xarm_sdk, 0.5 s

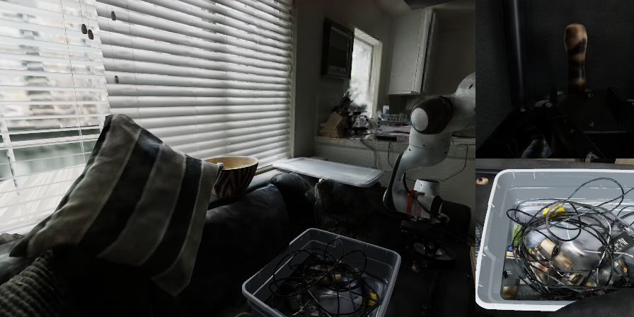R 256 -493 -235, 0 -2 -100, 100 -5 0, 53. Camera 221 693 415, 66 -72 -21, -74 -67 -3
arm.set_servo_cartesian([256.5, -493.0, -235.2, 180.0, 1.0, 86.9])
arm.set_gripper_position(515)

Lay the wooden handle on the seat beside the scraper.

arm.set_servo_cartesian([296.0, -452.9, -128.2, 180.1, -0.1, 75.6])
arm.set_gripper_position(526)
